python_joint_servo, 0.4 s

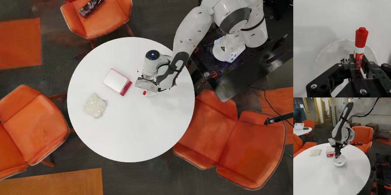R joints -18 32 11 -127 32 169 98, 576 -70 92, 23 18 -96, 65 -76 2, 17. Camera 726 174 1297, -10 -15 -98, -84 54 0
arm.servo_j([-0.320, 0.561, 0.194, -2.220, 0.559, 2.951, 1.705])
arm.gripper.move(0.017)

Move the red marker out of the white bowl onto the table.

arm.servo_j([-0.282, 0.466, 0.151, -2.284, 0.546, 2.894, 1.752])
arm.gripper.move(0.000)
